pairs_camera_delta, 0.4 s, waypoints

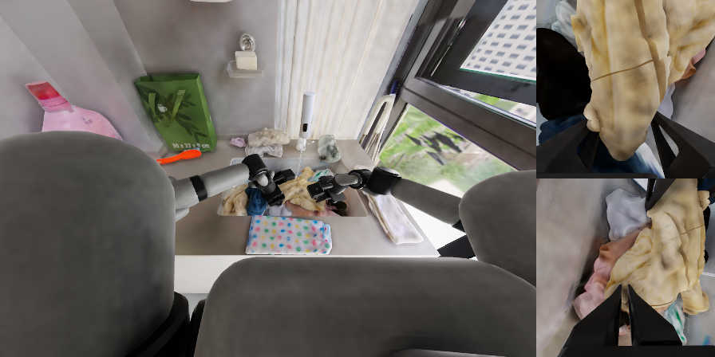R 195 82 628, -37 56 74, -32 -82 46, 9. L 32 81 676, 34 53 78, 42 66 -63, 69. Base. Camera 472, 0 -70 -71

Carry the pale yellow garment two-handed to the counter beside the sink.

R: position x=+1 y=-11 z=-19 rotation rx=-0.1 ry=+0.2 rz=+0.0 grip=-9 | L: position x=+8 y=-1 z=-28 rotation rx=-1.2 ry=+0.3 rz=-0.1 grip=-40 | base forward=+0 left=+0 turn_left=+0.0
